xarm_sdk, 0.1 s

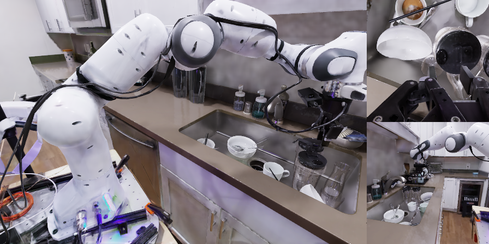R 687 -368 117, -1 -6 -100, 83 56 -4, 38. Camera -25 -493 480, 53 71 -47, 80 -60 -1
arm.set_servo_cartesian([687.3, -368.4, 117.4, -177.7, 2.3, 124.2])
arm.set_gripper_position(370)

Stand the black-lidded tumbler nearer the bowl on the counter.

arm.set_servo_cartesian([687.7, -368.5, 115.6, -177.7, 2.2, 124.2])
arm.set_gripper_position(367)
